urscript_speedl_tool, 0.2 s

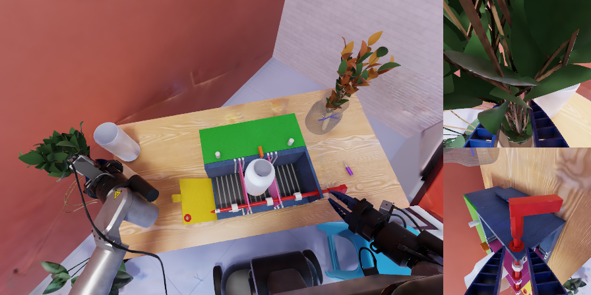R 330 732 102, -44 58 69, 10 79 -60, 31. L -450 643 193, -74 42 52, 58 0 82, 36. Camera 895, -5 93 37, 100 5 0

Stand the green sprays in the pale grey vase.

speedl(in_tool([0.000, 0.000, 0.000, 0.00, 0.00, 0.00]), a=5) # right
rq_move(175) # right
speedl(in_tool([0.041, 0.001, -0.019, 0.00, 0.00, 0.00]), a=5) # left
rq_move(255) # left
